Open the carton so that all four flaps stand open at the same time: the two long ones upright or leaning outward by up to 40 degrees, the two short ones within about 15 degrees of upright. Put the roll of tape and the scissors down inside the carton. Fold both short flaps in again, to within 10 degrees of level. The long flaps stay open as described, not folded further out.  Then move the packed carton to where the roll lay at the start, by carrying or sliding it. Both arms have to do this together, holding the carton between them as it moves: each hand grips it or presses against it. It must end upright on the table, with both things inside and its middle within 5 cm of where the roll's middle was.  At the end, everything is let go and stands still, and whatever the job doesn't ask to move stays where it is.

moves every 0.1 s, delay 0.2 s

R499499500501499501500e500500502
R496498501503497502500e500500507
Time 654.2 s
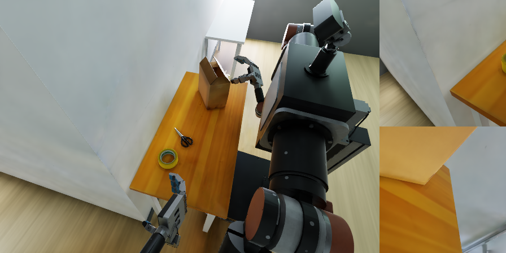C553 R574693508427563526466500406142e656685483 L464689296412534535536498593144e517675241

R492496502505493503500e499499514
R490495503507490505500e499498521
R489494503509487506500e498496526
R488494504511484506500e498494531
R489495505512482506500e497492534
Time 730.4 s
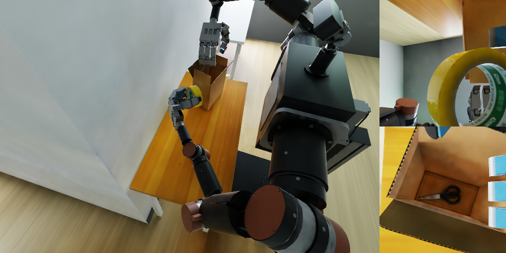C553 R538650498521594526571467562060e582572516 L505661420590503543462554575086e522674292

L502502501e499499500
hold
hold
hold
hold
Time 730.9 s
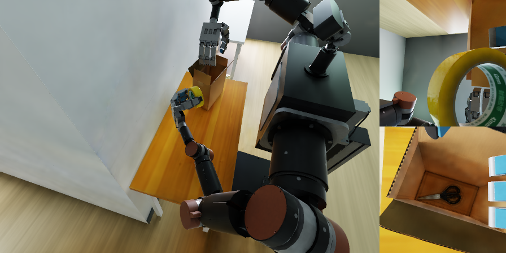C553 R538650498521594526571467562060e582571514 L506663421590498543466559574086e521673292

R491498487499500503500e499496495
R470491452494500511500e498489485
R454481416489502519500e497482475
R454474397487504519500e499478468
R466474399489505515500e499480467
R481481417493505510500e501483471
R493490450496504504500e501490482
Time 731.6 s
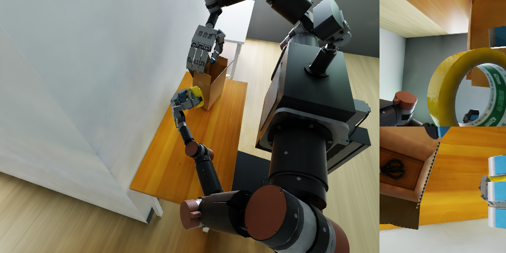C553 R517640455492599508580501560060e581564505 L506663421590498543466559574086e521673292

R499496482e500497493
R500500497
hold
hold
hold
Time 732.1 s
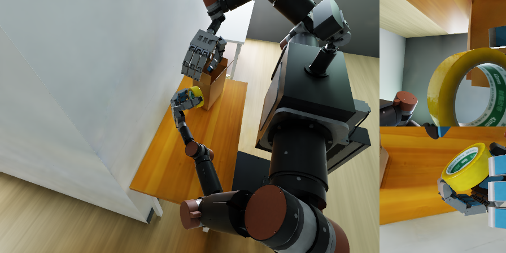C553 R515637442489599505582506557060e581561499 L506663421590498543466559574086e521673292

R497501493496502499500e498504504
R490502476487509497500e493513515
R484503464479517494500e489523525
R486504465477520489500e489529529
R492506474481518486500e491529527
R498505485489511490500e495520518
R501501494496504496500e498508507
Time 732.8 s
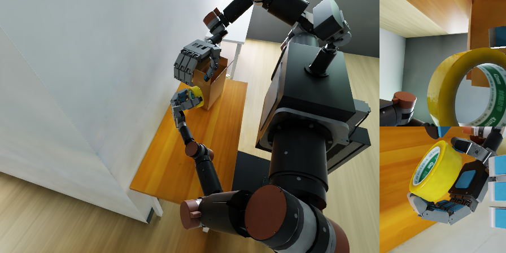C553 R509639428498597477595509531060e577570508 L506663421590498543466559574086e521673292

hold
hold
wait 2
R499506500500499499500
R498512500
R499514500501500498500
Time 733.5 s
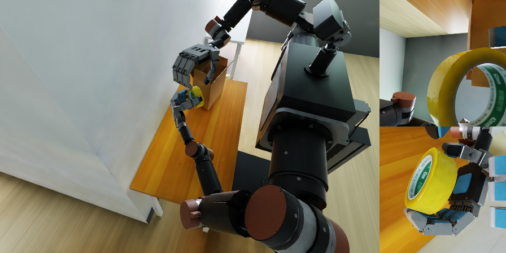C553 R508640425503596471597504524060e576574512 L506663421590498543466559574086e521673292

R499514499
R499514499501499498500
R499514500
R498512500501500499500
R500513499
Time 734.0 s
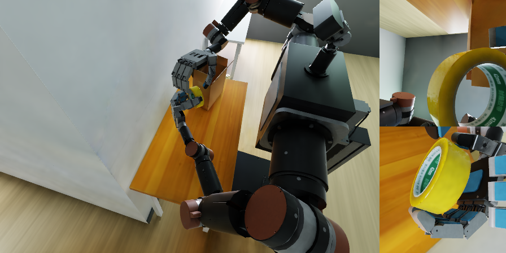C553 R508647425506596472597501525060e573578511 L506663421590498543466559574086e521673292

R500514499
R500509500
R500505500
R499506499
R499504499500500500460
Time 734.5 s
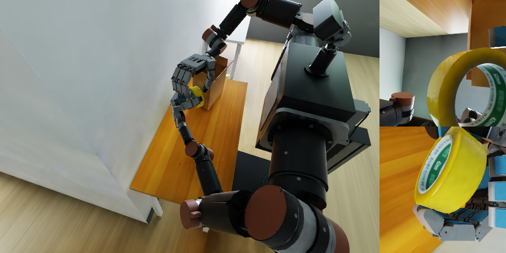C553 R507653425507596473597500525060e571582510 L506663421590498543466559574086e521673292

R500501500500500500460
hold
hold
hold
L500500500500500500540
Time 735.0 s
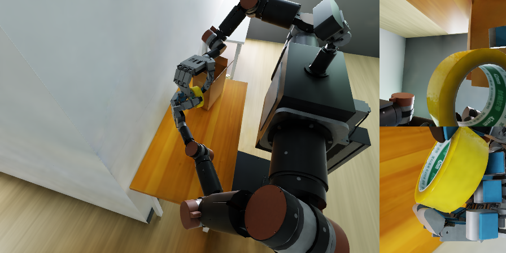C553 R507654425507596473597500525023e571583510 L506663421590498543466559574086e521673292

L500500500500500500540
L500500500500500500538
L500500500500500500526
L500500500500500500511
hold
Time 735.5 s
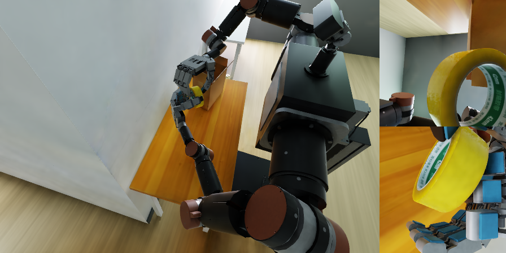C553 R507654425507596473597500525023e571583510 L506663421590498543466559574134e521673292

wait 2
R505500502
R510500505
R508499505
R508497505
R510496505
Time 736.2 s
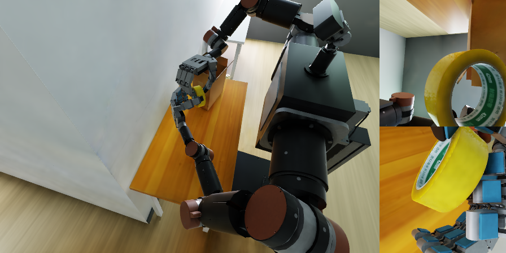C553 R510654426507596473597500525023e572583512 L506663421590498543466559574139e521673292

R511495505
R510495505
R509496505
R507497504
R504495503
